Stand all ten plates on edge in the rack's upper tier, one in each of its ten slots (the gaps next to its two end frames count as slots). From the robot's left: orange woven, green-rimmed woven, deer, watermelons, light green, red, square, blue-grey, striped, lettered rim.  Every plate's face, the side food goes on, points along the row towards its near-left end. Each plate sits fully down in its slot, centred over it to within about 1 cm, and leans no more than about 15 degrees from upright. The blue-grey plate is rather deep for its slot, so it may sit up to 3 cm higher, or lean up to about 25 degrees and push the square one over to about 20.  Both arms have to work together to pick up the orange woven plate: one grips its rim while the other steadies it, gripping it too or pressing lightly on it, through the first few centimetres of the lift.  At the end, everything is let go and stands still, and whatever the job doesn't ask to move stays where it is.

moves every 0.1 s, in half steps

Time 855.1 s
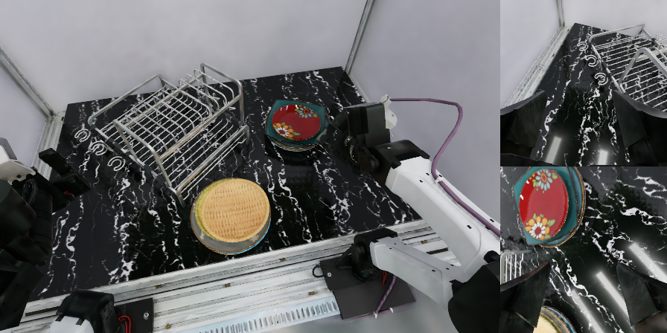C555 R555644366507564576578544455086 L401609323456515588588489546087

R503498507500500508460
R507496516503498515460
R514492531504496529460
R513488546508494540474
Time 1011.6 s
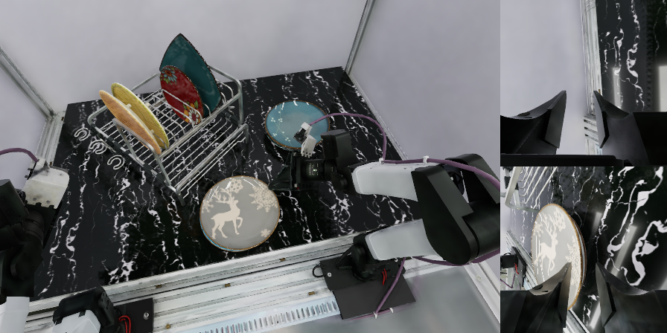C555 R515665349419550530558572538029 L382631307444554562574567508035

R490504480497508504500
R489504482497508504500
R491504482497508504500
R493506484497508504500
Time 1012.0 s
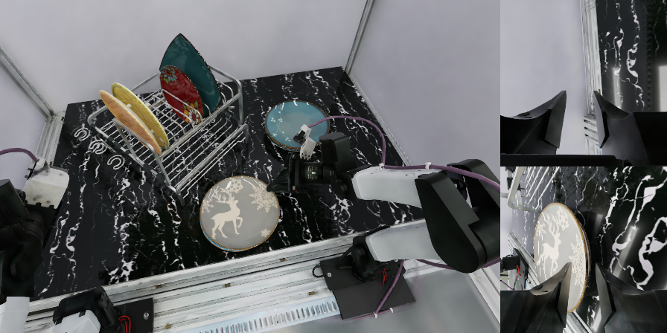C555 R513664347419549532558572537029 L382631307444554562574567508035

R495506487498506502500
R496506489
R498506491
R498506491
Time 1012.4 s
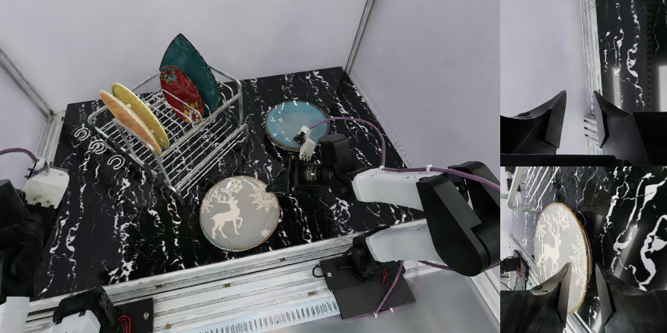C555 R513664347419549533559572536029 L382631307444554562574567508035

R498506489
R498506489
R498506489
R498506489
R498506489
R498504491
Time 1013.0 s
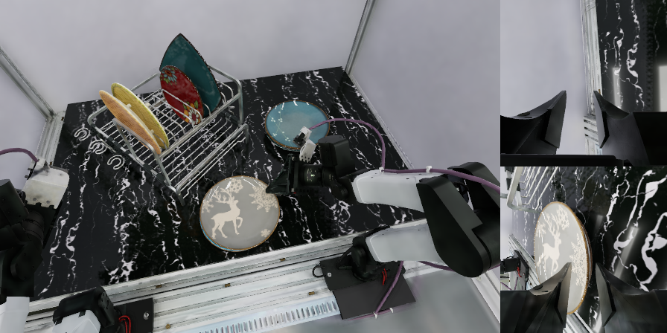C555 R513665346419549533559573535029 L382631307444554562574567508035

R499502494
hold
hold
hold
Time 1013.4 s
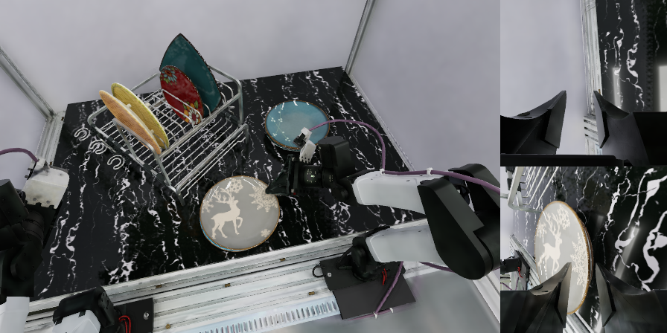C555 R513665346419549533559573535029 L382631307444554562574567508035

hold
hold
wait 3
R500500500500500500490
R500500500500500500490
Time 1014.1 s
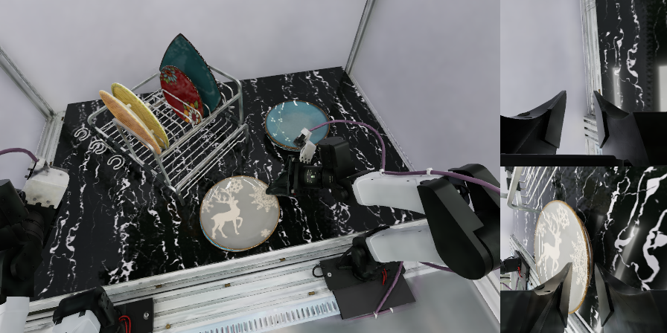C555 R513665345419549533559573535023 L382631307444554562574567508035

R500500500500500500493
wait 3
R500500498
R501502496498500500500
R501502496
R499504496
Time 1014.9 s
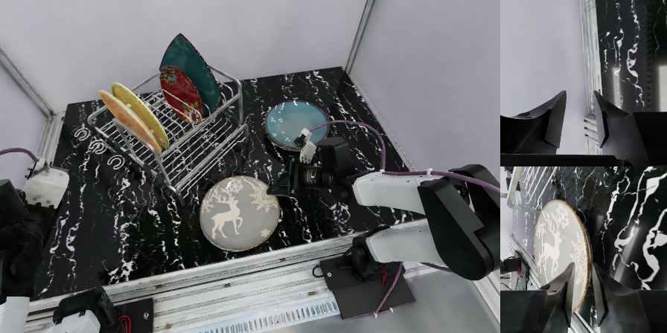C555 R513665345419549533559573535019 L382631307444554562574567508035

R497504495
R497506495
R496504497
R496504497
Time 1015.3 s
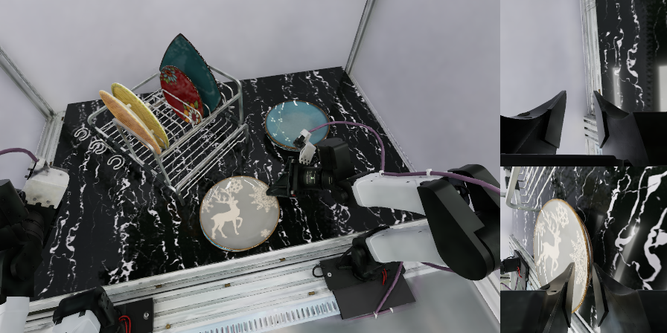C555 R512665345420549533559573535019 L382631307444554562574567508035

R496504499
R498504500
hold
hold
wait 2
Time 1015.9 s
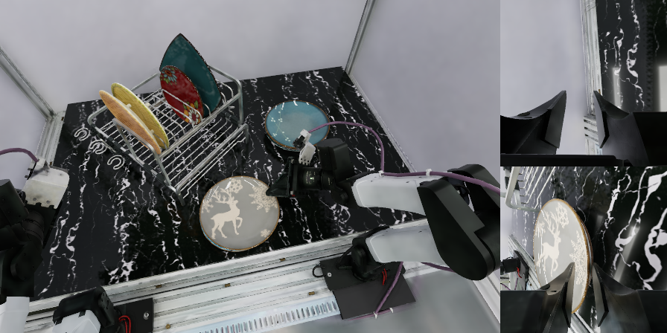C555 R512665345420549534559573535019 L382631307444554562574567508035

hold
hold
hold
hold
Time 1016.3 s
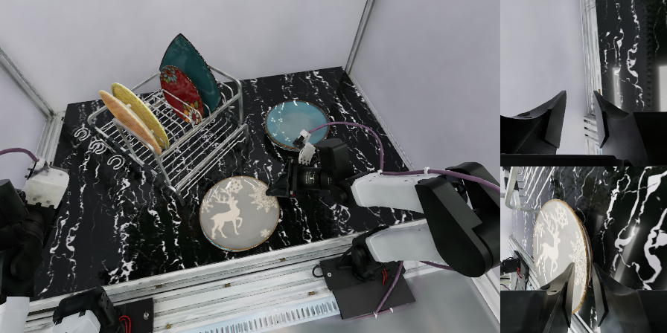C555 R512666345420549533559573534019 L382631307444554562574567508035

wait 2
R502502498500498500494
R504506501500498500494
R506508501500498500491
R507508504500498502494
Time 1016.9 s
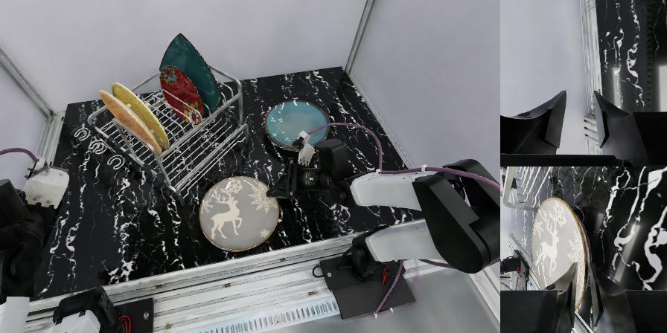C555 R512667344420550532559573533010 L382631307444554562574567508035

R505504503502498500488
R505500503504498501492
R504498503504498501495
R504498503504498501495
R504498503504498501495
R505488503
R507476506
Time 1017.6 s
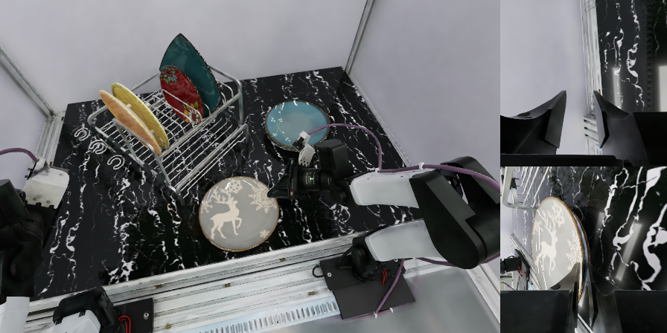C555 R512667344419550531558574532006 L382631307444554562574567508035

R507454506509498494495
R507434506513498488495
R500414508519498477496
R498410510525500468496
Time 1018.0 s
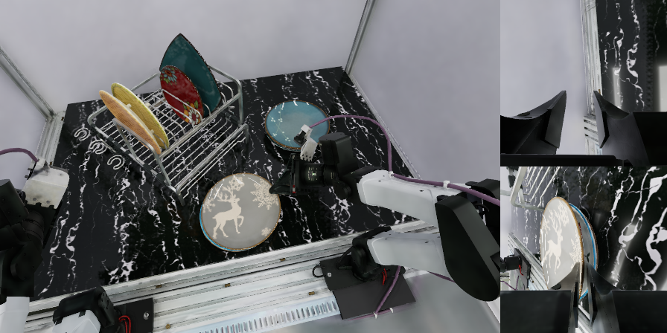C555 R513660344422553533562569536005 L382631307444554562574567508035

R493406505524502460496
R496404501527502457496
R498406502528504455496
R498410502530504453496
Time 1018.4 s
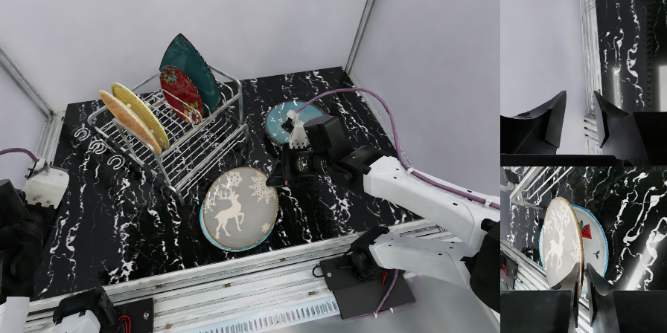C555 R510649343433565537574550545005 L382630307444554562574567508035

R500412502534506456496
R499412504535506456496
R498396508541508459496
R498376512544508464496
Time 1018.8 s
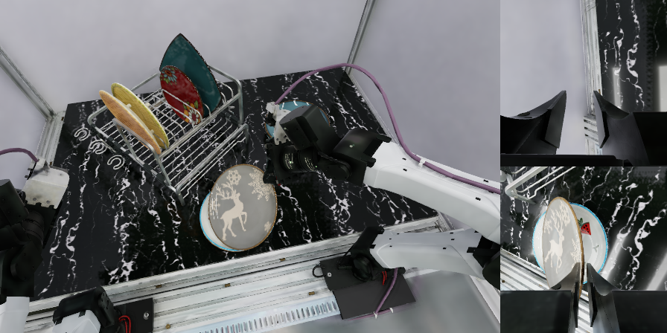C555 R508639340448573544581526553005 L382630307444554562574567508035

R499352514553510472496
R501330516557510481496
R500316518561512492496
R505354524547512499496
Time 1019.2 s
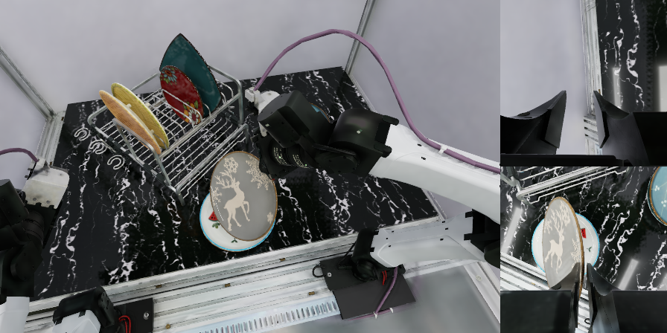C555 R505621337455569557580504559005 L382630307444554562574567508035

R509354524549514502496
R512350523549514502496
R507324518557512501496
R501344516547510510496
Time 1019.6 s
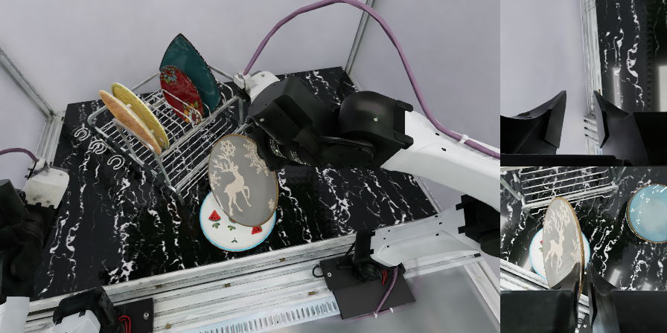C555 R503606336456561566579491561005 L382630307444554562574567508035

R506336520551512512496
R514336521553514509496
R509320514562514505496
R509346514551512510496
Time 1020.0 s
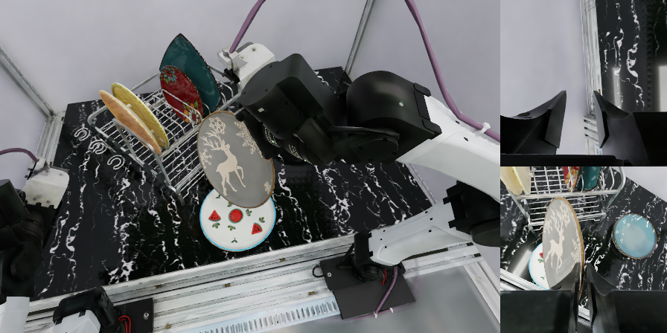C555 R499589334453549574576479562005 L382630307444554562574567508036

R515342515554516513496
R518352514557518512496
R509342508565518511496
R482340519562516517496
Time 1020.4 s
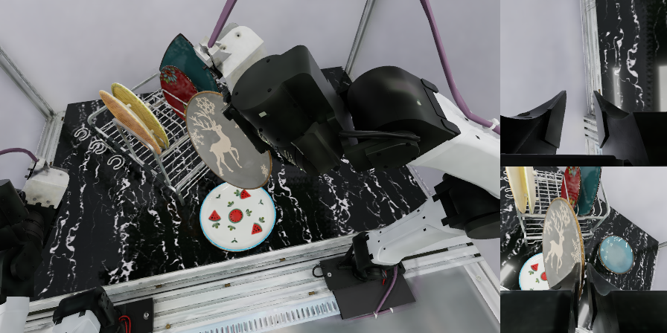C555 R496577331451534580571463560005 L382630307444554562574567508036

R465336542557518522496
R481358551542522525496
R495376554529522526496
R514394550519522526496
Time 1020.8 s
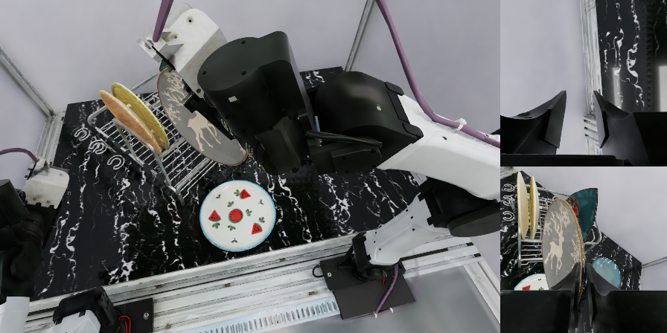C555 R486568334449521584570454554005 L382630307444554562574567508036

R523400548513520525496
R520408541511518527496
R519418535509516524496
R519426526507514524496
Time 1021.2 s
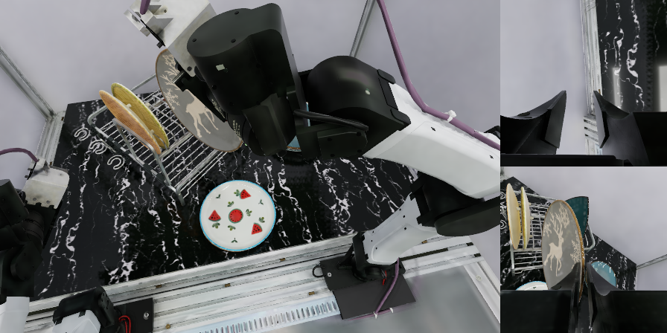C555 R484564339452518586573453550005 L382630307444554562574567508036

R520428524507512524496
R520428524507510524496
R521428525507510524496
R521426525507510524496
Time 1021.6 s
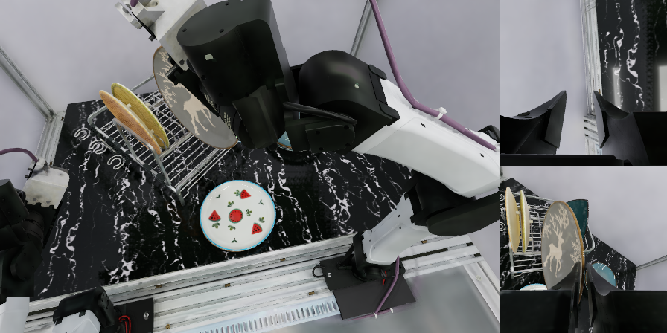C555 R482563340453518586573453550005 L382630307444554562574567508036

R522428521507510524496
R525430517507510524496
R530432514507510524496
R532434515507510524496
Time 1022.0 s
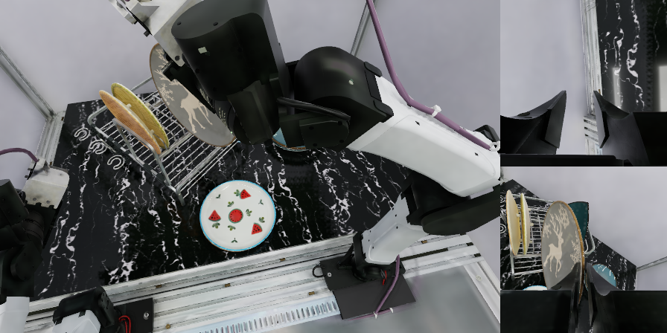C555 R481563341452518586573453550005 L382630307444554562574567508036

R534432515507510524496
R534432515507510524496
R534432515507512524496
R534432513507512524496
R534432513507512524496
R534434513507512524496
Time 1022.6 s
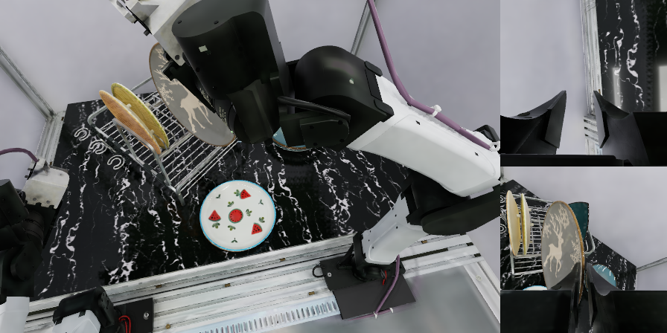C555 R481563341452518586573453551005 L382630307444554562574567508036

R534434513505512524496
R534434513505512524496
R534434513507512524496
R534438513507512524496
R534440513506512522496
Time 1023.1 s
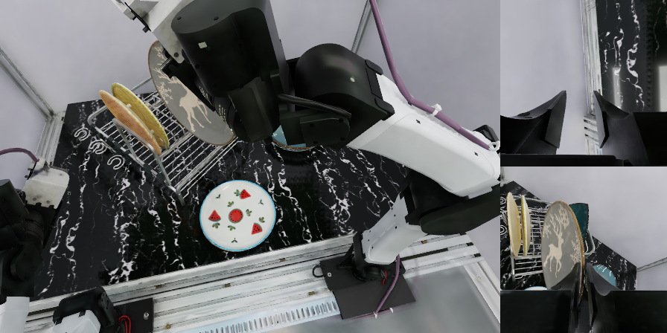C555 R481562341452518586573454550005 L382630307444554562574567508036

R534440513506512522496
R534440513506512522496
R534440513506512522496
R536440513506512522496
R536438513505512524496
R536438513505512524496
R536438513505512524496
R536438513505512524496
R536438513506512522496
R534444513506510522496
R529456510507510518496
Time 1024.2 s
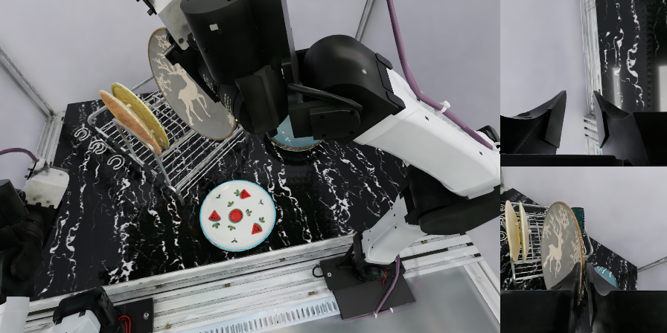C555 R483558342452515587576457549005 L382630307444554562574567508036

R523470507505508513496
R521472506504508511496
R522474504504508511496
R522474504504506509496
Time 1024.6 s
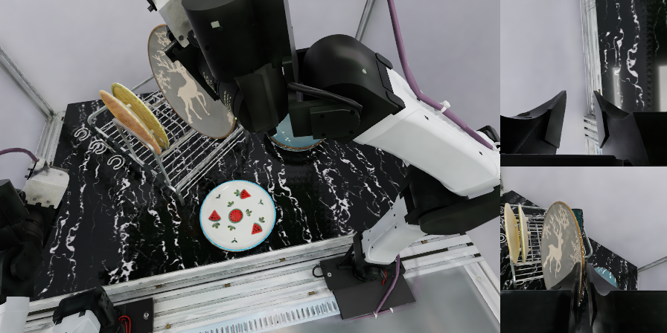C555 R483558342453514587576457548005 L382630307444554562574567508036

R522474504504506509496
R522476504504506509496
R522476504504506509496
R522476504504506509496
R522476504504506509496
R522476504504506511496
R522474504504506511496
R520476504502506509496
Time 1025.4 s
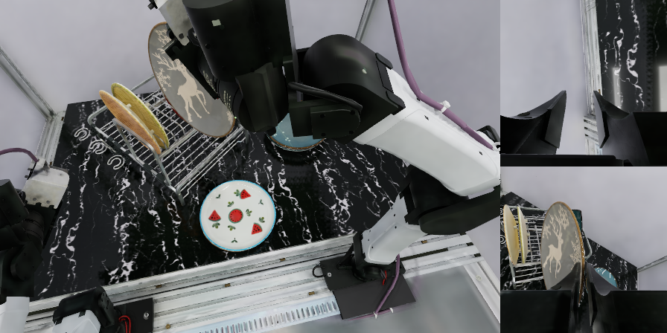C555 R483557342453514587577458548005 L382630307444554562574567508036

R520480504502504509496
R520480502503504507496
R520480502503504507496
R520480502503504507496
R520480502503504507496
R503484515503504507496
R484486527503504507496
R462490545503504505496
R436496554
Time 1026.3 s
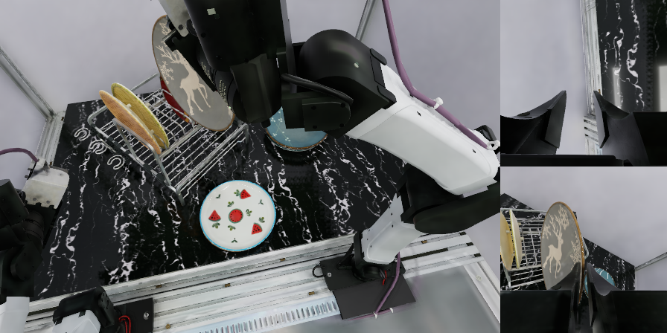C555 R482556347457513589579457544005 L382630307444554562574567508036

R428500544503496505496
R422506543503492505496
R422504541503492505496
R437488538504494509496
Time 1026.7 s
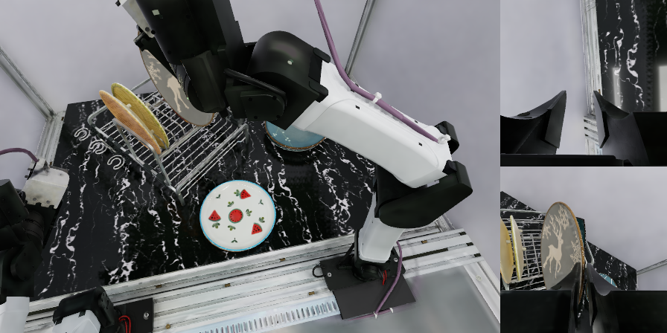C555 R471561354457514589578455544005 L382630307444554562574567508036

R436486542504494511496
R441490539504494511496
R444490535504494511496
R456488528504496511496
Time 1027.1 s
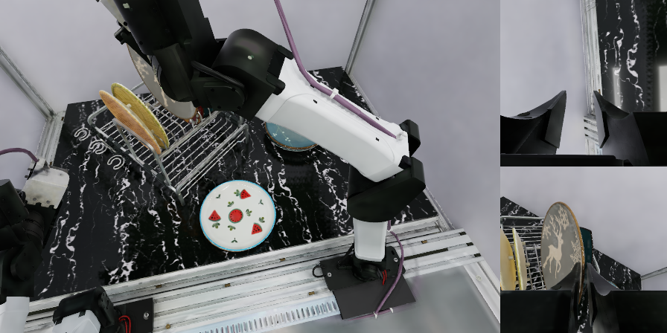C555 R463564361457514589578455544005 L382630307444554562574567508036

R461490521502494509496
R468488516502494511496
R475484513504496511496
R479488514504496509496
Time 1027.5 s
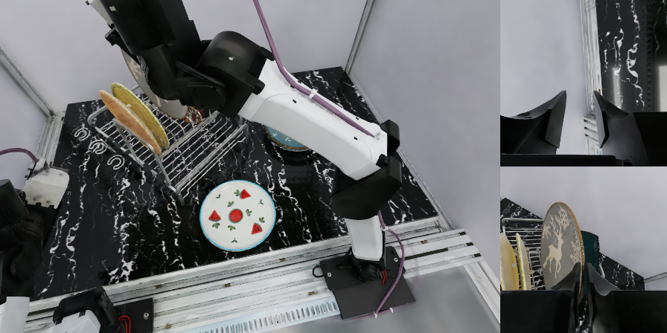C555 R458566363457515589577455545005 L382630307444554562574567508036

R481486512504496509496
R482486511504496511496
R482488509504496511496
R482488507504496511496
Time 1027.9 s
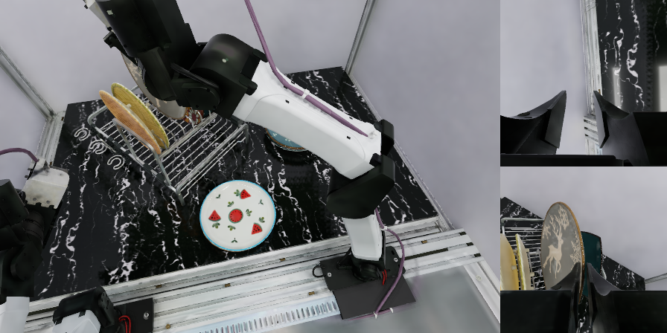C555 R457567365457514589577455545005 L382630307444554562574567508036

R482490507504496511496
R485494505502498509496
R487498505503498507496
R487498503503498507496
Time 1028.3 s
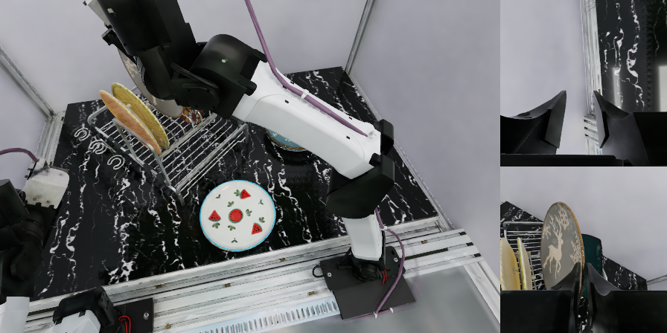C555 R456566365456513589578457545005 L382630307444554562574567508036

R487498503503498505496
R489496504503498505496
R491492504503498507496
R491492502503498507496
R491492502503498507496
R491494502503498507496
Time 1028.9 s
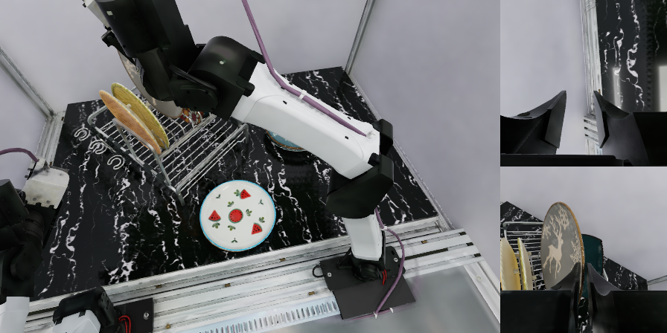C555 R456567365456513589578457545005 L382630307444554562574567508036

R491494502501498506496
R491494502501498504496
R493492503501498504496
R493492503503498505496
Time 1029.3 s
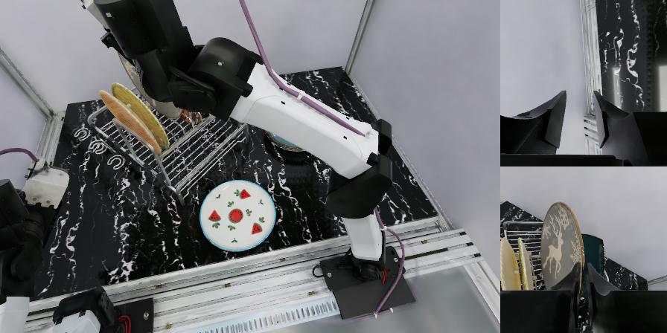C555 R455568365456513589578456545005 L382630307444554562574567508036

R496490501503498507496
R496486501503498507496
R496488501503498507496
R498486502503498507496
R498486502503498507496
R498486502503498507496
R498486502503498507496
R498486502503498507496
R498486502503498507496
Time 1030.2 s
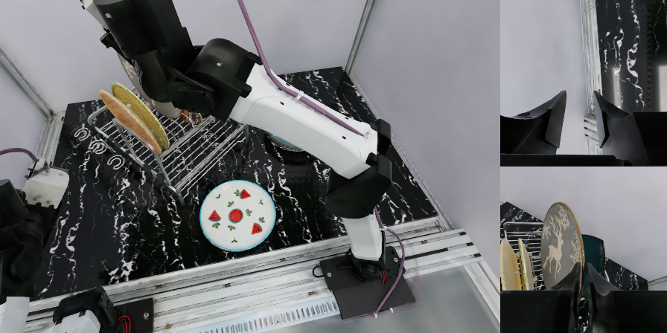C555 R455567365456512589578457545005 L382630307444554562574567508036

R498490502
R498492500
R500494498
R500494498
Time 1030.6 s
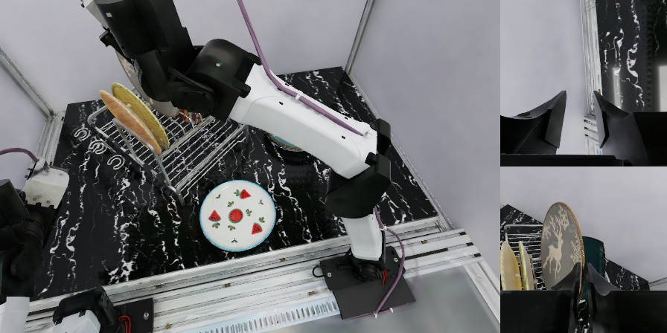C555 R455567366456512589579457545005 L382630307444554562574567508036

R500494498
R501498496
R500504492
R500506492
R502502488502496502496
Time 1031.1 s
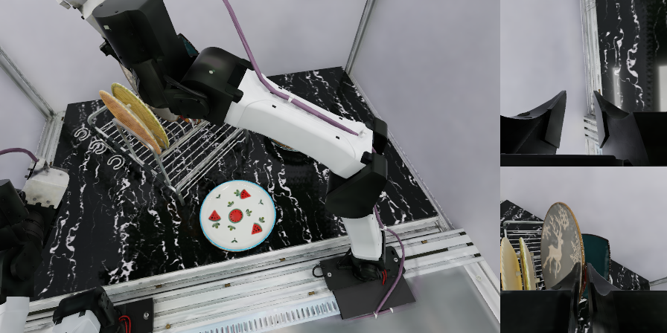C555 R453572366456514589577456545005 L382630307444554562574567508036

R509488484505496507496
R514478482504496509496
R517472479506498509496
R519466479507498507496
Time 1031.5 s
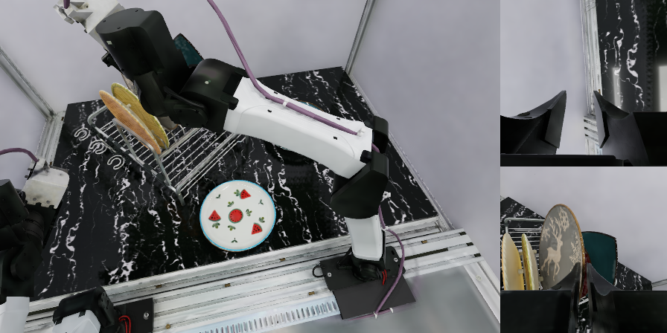C555 R452576366455513588577455546005 L382630307444554562574567508036

R519468479507500507496
R515468475507500506496
R514470472509500504496
R514468472509500504496
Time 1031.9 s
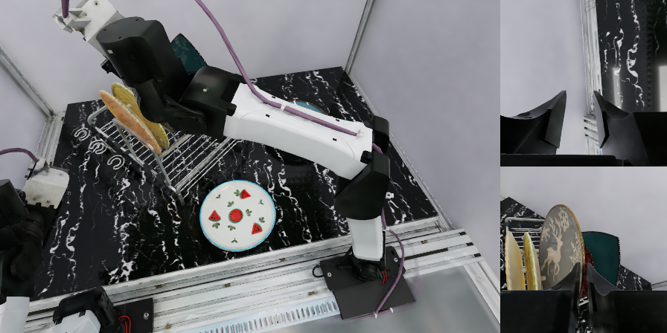C555 R451577365454512588576454546005 L382630307444554562574567508036

R514468472509500504496
R516464473509502506496
R517460475509502506496
R516460473509502506496
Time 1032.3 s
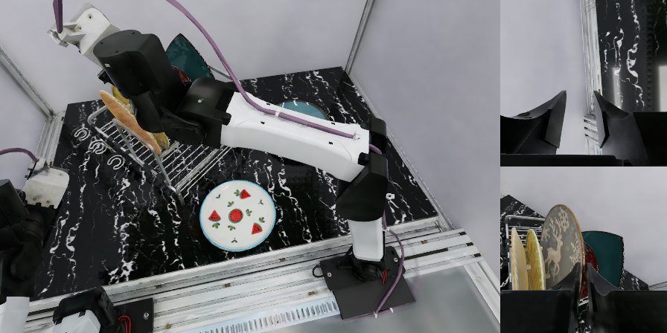C555 R449579363454511588575451545005 L382630307444554562574567508036

R516462471509502506496
R516464473509500506496
R512466470509500504496
R510466469509500504496
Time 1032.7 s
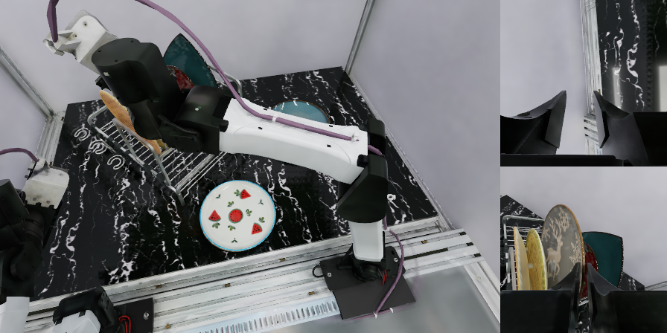C555 R449579362455509589574448543005 L382630307444554562574567508036

R510468469507500504496
R508472469507500504496
R506474469507498504496
R506476471507498504496
